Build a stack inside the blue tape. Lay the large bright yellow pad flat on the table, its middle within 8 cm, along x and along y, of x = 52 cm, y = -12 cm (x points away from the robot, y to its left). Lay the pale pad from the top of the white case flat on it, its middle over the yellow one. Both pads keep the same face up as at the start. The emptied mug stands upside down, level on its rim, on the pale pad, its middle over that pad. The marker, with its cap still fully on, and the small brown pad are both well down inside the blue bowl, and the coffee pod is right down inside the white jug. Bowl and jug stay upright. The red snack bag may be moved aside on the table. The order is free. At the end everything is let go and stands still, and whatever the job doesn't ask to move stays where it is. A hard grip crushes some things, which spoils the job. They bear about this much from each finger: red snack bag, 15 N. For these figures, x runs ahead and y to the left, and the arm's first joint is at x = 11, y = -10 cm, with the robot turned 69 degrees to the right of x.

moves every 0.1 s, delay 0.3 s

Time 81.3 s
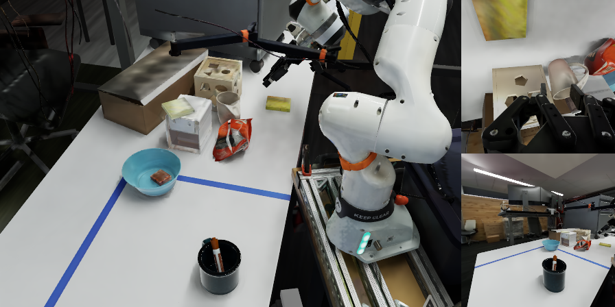C542 R530722582435575488490475404043e595606493

R523508520509505492500
R519509516510505494500
R516509515511504495500e510500497
R516510515512504495500e513501497
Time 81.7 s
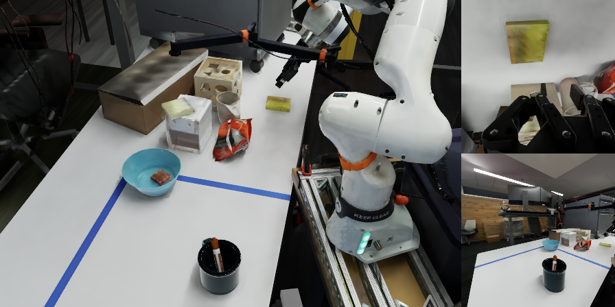C542 R542725587445583493486483403043e596606493

R511506512510503497500
R503507510508503499500
R497507509506503500500
R493507509506502500500
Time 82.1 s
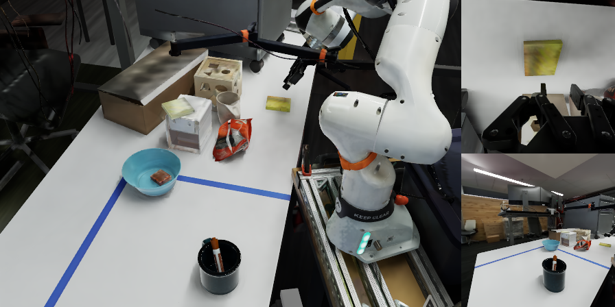C542 R548729590450586501483492402043e598606493

R492507509505502500500
R492506510505502500500
R493506510505502500500
R492506511505502500500
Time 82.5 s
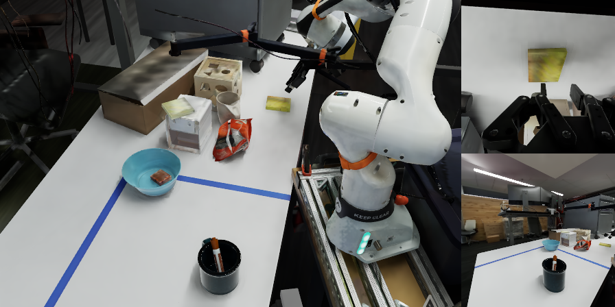C542 R550733591451587505482495402043e600608493

R492504510505502500500e504508503
R492502510504502500500e504506502
R493499510504503500500
R494496510503504501500
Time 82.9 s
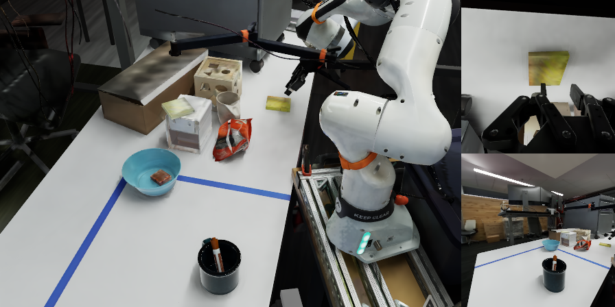C542 R550736591451587506482496402043e600610494

R495494510503504501500
R495494510503504501500
R494494510503504501500
R495496507502503501500
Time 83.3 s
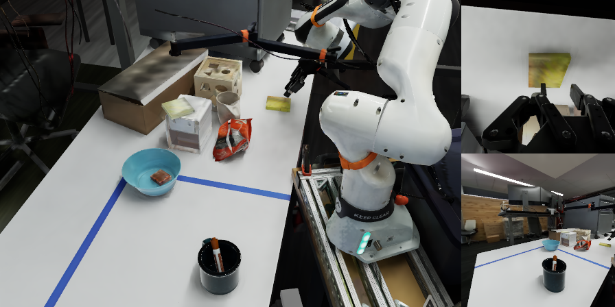C542 R549737591451587506483497401043e601611494

R496498504
hold
hold
hold
